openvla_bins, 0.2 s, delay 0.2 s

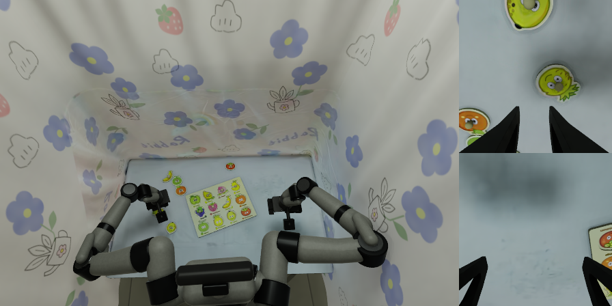R 231 252 1203, 2 52 86, -100 6 -1, 89. L -317 249 1289, 3 52 86, -93 34 -17, 27. Camera 1299, -2 -52 -85

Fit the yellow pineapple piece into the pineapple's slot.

128 128 128 128 128 128 253 124 133 134 128 128 128 75
